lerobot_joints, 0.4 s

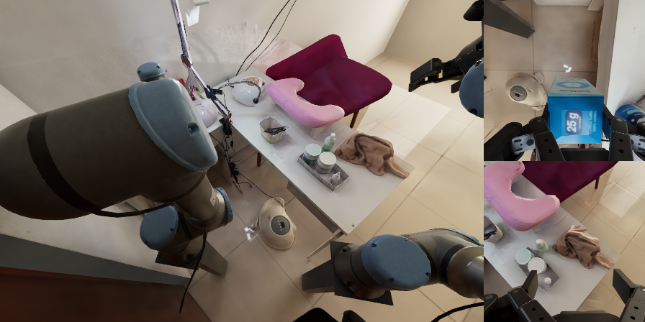R joints -73 -53 -112 -76 82 14, 369 -370 434, 49 0 -87, -1 -100 0, 87. L joints -58 -80 -127 -63 90 -108, 390 394 153, 0 1 -100, 65 76 0, 55. Camera -118 2 763, 56 16 -82, 16 -98 -8
{"right_j1.pos": -73.4, "right_j2.pos": -52.8, "right_j3.pos": -112.4, "right_j4.pos": -76.3, "right_j5.pos": 82.2, "right_j6.pos": 14.1, "right_grip.pos": 99, "left_j1.pos": -57.7, "left_j2.pos": -80.4, "left_j3.pos": -127.1, "left_j4.pos": -62.8, "left_j5.pos": 90.5, "left_j6.pos": -108.2, "left_grip.pos": 63}

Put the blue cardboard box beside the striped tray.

{"right_j1.pos": -73.4, "right_j2.pos": -52.8, "right_j3.pos": -112.4, "right_j4.pos": -76.3, "right_j5.pos": 82.2, "right_j6.pos": 14.1, "right_grip.pos": 99, "left_j1.pos": -77.0, "left_j2.pos": -81.5, "left_j3.pos": -127.3, "left_j4.pos": -61.4, "left_j5.pos": 90.5, "left_j6.pos": -108.3, "left_grip.pos": 63}
